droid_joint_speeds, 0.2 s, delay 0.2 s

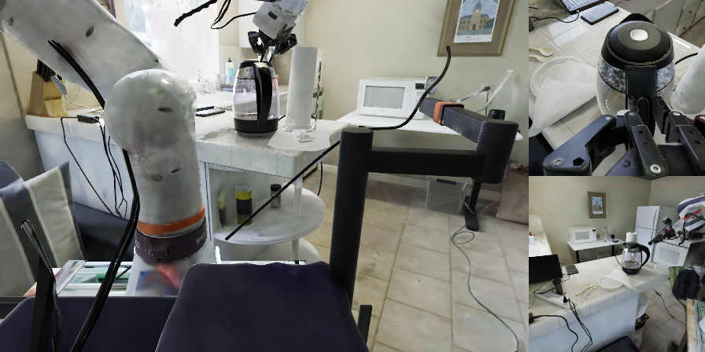R joints -80 -45 36 -146 83 108 85, 471 -158 251, 78 25 -58, 29 -96 -3, 22. Camera -473 -164 239, 94 1 -35, 1 -100 0

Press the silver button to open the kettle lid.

[-0.01, 0.04, 0.09, -0.06, 0.07, 0.06, -0.09, 1.00]
